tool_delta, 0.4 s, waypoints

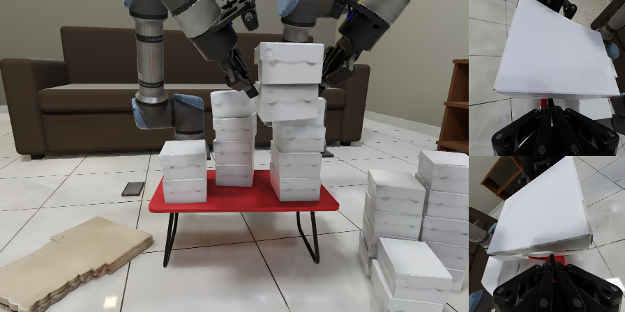R 37 51 654, 53 73 43, 2 50 -87, 0. L 176 46 656, -46 84 29, -2 -34 94, 1. Camera 569, 0 28 96, 100 -1 0

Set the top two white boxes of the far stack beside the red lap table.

R481525517500500500499 L496479532500501500499
